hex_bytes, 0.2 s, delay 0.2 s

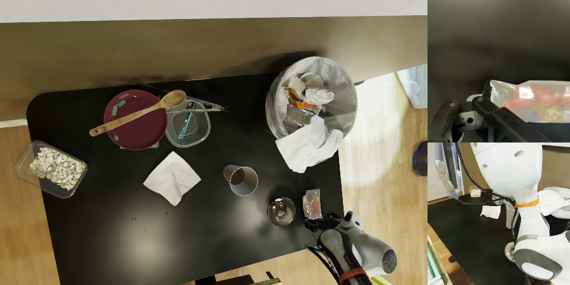R 628 817 -375, 0 100 0, -98 0 -18, 80. Camera 821, 21 98 -5, 98 -21 0

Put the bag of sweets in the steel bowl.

80280B7167FD80F7F134D
